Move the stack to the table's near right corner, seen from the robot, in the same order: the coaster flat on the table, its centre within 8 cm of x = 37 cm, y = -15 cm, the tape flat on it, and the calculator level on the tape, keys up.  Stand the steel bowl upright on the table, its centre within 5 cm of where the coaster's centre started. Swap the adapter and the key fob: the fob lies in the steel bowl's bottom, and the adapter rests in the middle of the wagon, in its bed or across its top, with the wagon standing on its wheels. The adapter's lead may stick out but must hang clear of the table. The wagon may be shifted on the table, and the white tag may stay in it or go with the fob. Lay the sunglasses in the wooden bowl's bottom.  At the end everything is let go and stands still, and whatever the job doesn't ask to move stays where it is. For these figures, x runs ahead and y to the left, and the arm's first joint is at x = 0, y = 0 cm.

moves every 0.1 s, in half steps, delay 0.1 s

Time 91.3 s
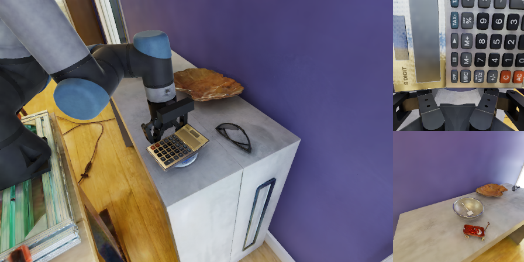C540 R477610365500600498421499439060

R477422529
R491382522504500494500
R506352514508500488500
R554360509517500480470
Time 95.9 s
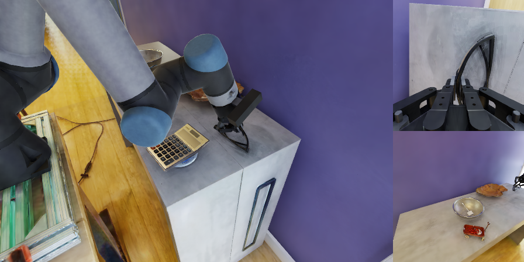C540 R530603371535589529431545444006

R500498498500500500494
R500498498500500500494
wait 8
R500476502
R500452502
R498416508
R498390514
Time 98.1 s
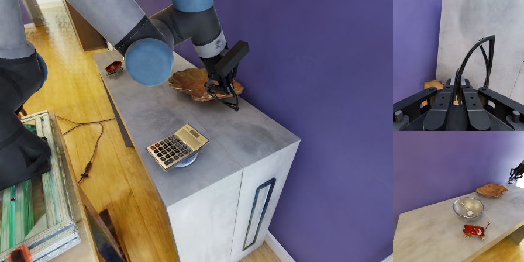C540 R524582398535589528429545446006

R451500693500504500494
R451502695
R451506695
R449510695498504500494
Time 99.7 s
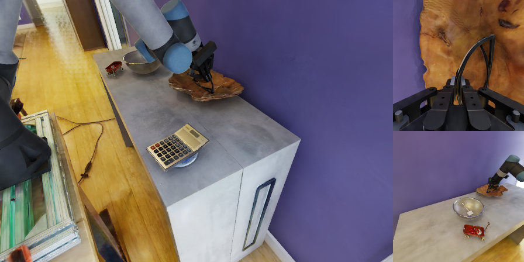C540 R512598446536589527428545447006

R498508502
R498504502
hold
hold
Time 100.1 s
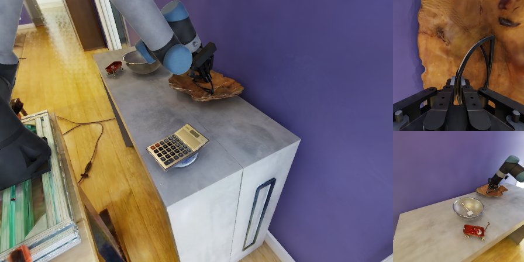C540 R512599446536589527428545447006

hold
hold
R500498500500502500522
R500498500500502500522
R500498500500502500522
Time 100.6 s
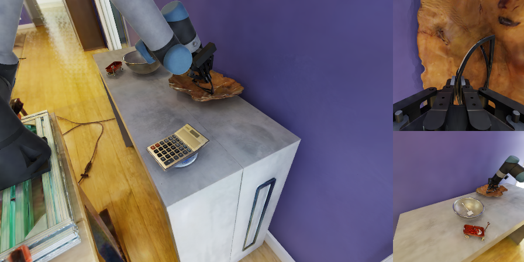C540 R512599446536589526428545447006

R500498500500500500522
R500498500500500500516
hold
hold
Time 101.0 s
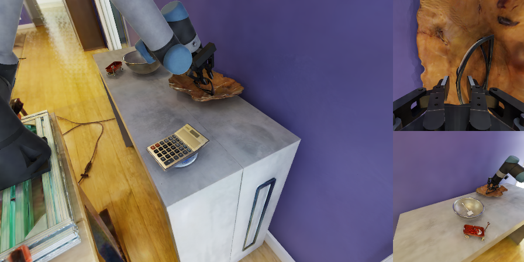C540 R511599446536589526427545448028

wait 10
R492480494
R482456486
R470424489500496502500
R460400495496490506500
R425406518492482508534
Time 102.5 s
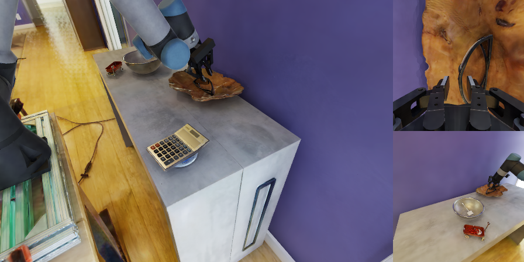C540 R510592446536589527428545447028

R393418541488476512534
R362446560486472512534
R342468574484470512534
R330486579484468512525
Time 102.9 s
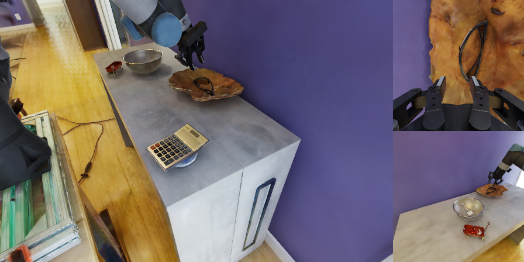C540 R497583451529592526432539438052

R326496583482468512511
R322500585482468512500
R322502585482470512500
R324502587482470510500
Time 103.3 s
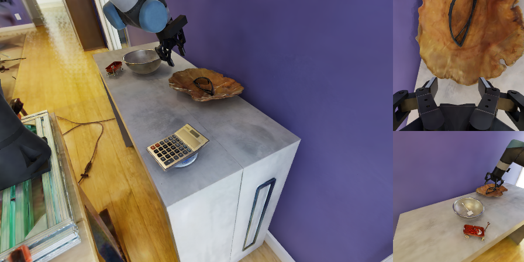C540 R476582462522595523440531427062

R324500587482470510500
R326500587484470510500
R326500587484470510500
R326500587484470510500
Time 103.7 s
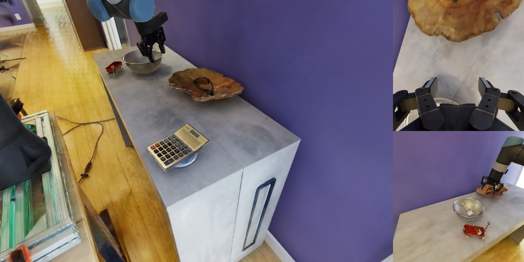C540 R455582473515597518448523418062

R324504587482470512500
R324506587482470512500
R324506587482470512500
R324506587482470510500
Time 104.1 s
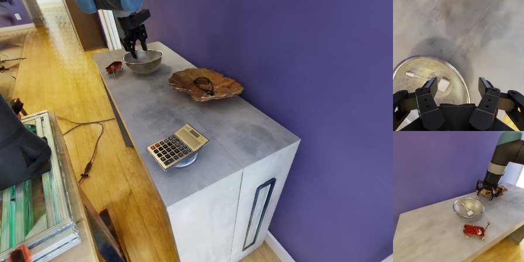C540 R434581484509599513458516410062

R324506587482470510500
R326512585482470510500
R328518585480468511500
R356538570482472510500
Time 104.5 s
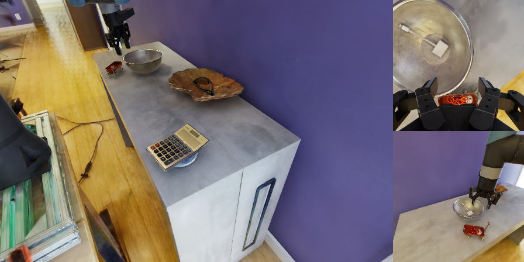C540 R413581494503600507470508405062

R382556555484476508500
R421552536488484504500
R451542521492490502500
R474528509496494502500
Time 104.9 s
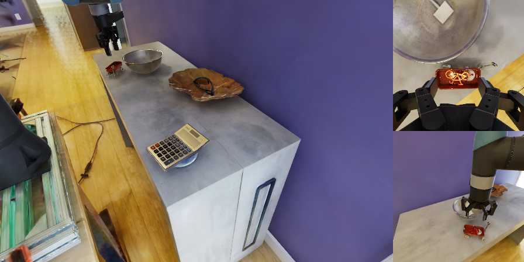C540 R400586501500600501479501402062

R488518504
R494514500
R498510500
R500506500
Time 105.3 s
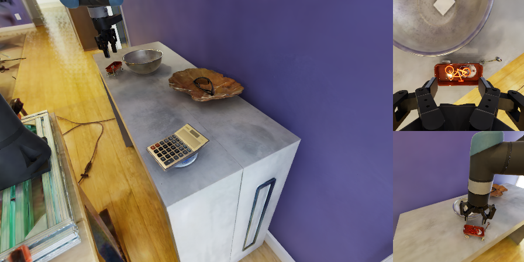C540 R399588502500600500480500402062

hold
hold
hold
hold
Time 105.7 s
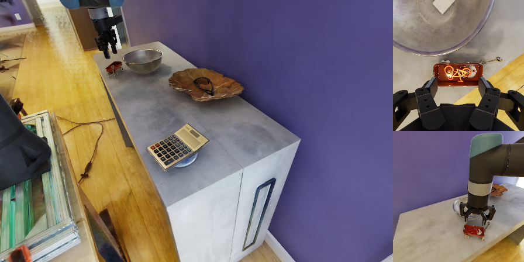C540 R398589502500600500480500402062

hold
R500522498
R498546498500498500500
R498560498
R496568496
R496564496
R496558496
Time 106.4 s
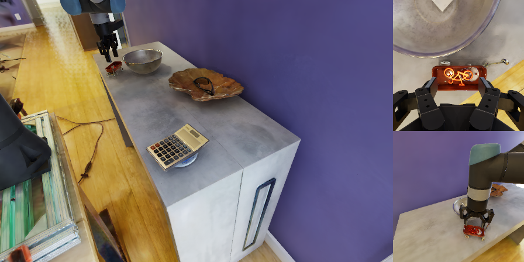C540 R398595502500600501481501402062

R496548496
R496542496
R496536496
R496532496
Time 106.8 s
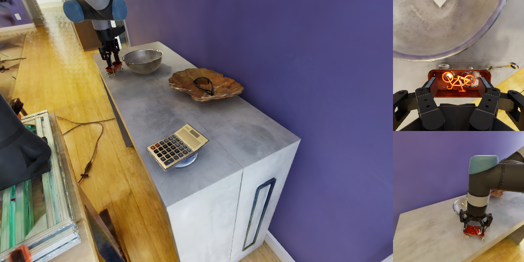C540 R399600502500600501481501402062

R496524496
R496518496
R496512496
R496508496
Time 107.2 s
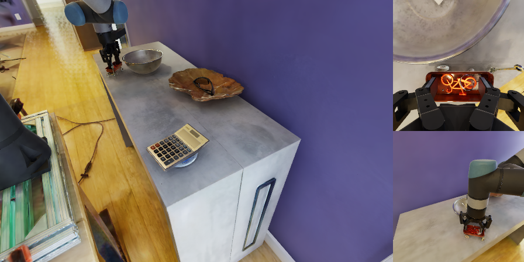C540 R399602502500600501481501402062

R496506496
R498504496
hold
hold
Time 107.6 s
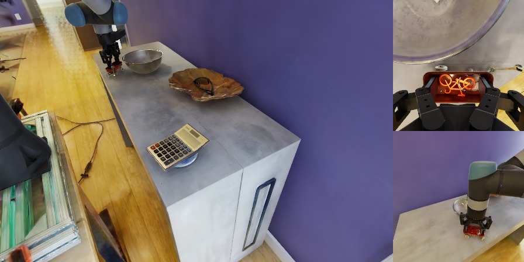C540 R398603502500600500481500402062

hold
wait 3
R500498502500500500484
R500498502500500500484
R500498502500500500484
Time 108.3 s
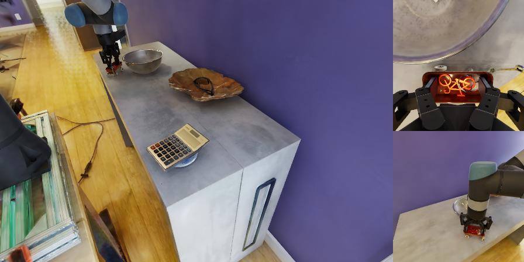C540 R398603501500600500481500402062

hold
R500498502500500500492
R500496500500500500493
R500496500500500500493
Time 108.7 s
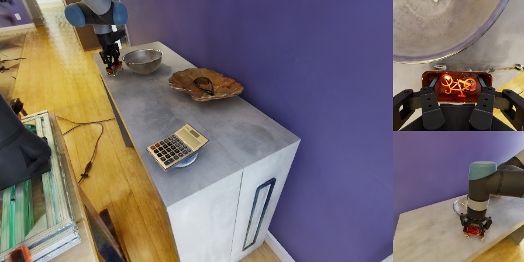C540 R398603501499600500481500402053

R500496500500500500493
hold
hold
hold
hold
R500496502
R500496502
R500496502
R500496502
R500496502
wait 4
R500484502
R502472500
R502460500
R504452500500504500490
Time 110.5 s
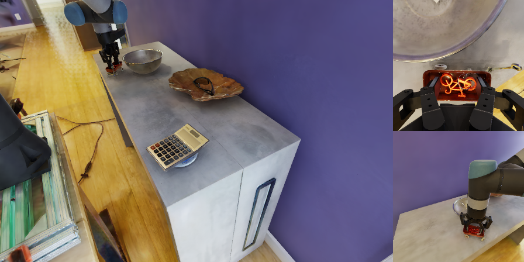C540 R398602501499600500481500402053

R508432502500516500490
R514414504500528500490
R544402511500548500490
R574392518500564500490
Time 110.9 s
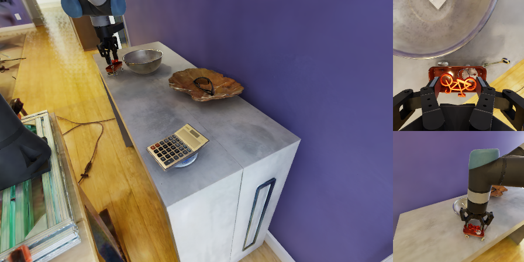C540 R399593502499600500474500403053

R613416527500574500490
R643440534500580500490
R661466538500582500490
R671486541500584500490
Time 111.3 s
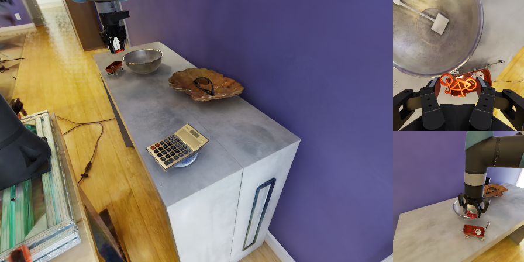C540 R412582505500600500446500416053

R653512534500572500490
R631532530500560500490
R594534519498542500490
R560530510498526500490
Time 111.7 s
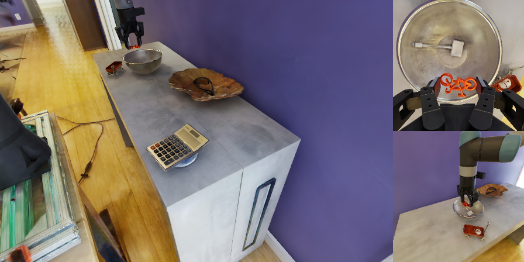C540 R429583510500600501424500435053

R536522503498514500490
R520516501498508500490
R512514498
R510512498
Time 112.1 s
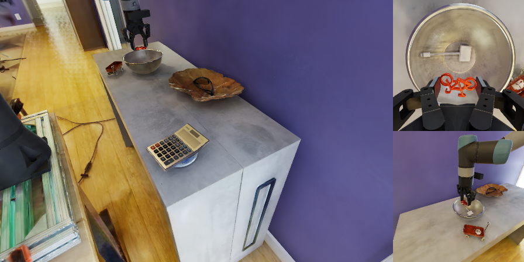C540 R432584511500600501421500439053

R506510496
R504508498
R502504498
hold
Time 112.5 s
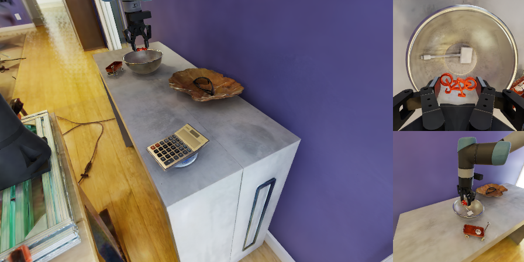C540 R433586510500600500420500440053

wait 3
R498522500
R496548500
R494578500
R492600498
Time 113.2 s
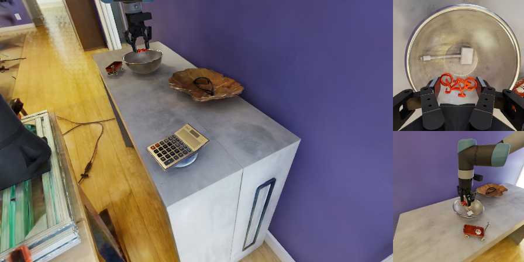C540 R434589511500600500420500440053

R492600498
R492590498
R492578498
R492568498
